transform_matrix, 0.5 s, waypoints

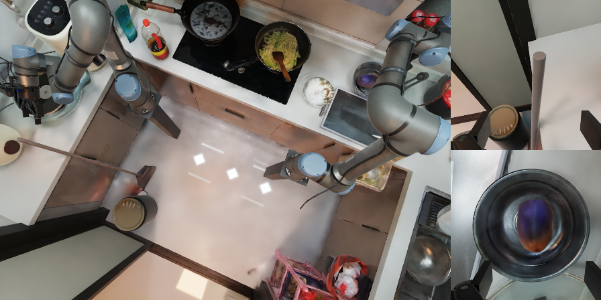R 638 -695 1021, 1 0 -100, 97 26 1, 87. L -335 788 1072, -84 -7 -54, 6 97 -23, 87. Camera -243 -147 2030, 14 6 -99, 40 -92 0
right matrix: -0.256 0.967 0.008 0.638 0.967 0.256 -0.001 -0.695 -0.003 0.007 -1.000 1.021; gripper: 0.087
left matrix: -0.538 0.063 -0.841 -0.335 0.229 0.971 -0.073 0.788 0.811 -0.232 -0.537 1.072; gripper: 0.087

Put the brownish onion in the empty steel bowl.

done
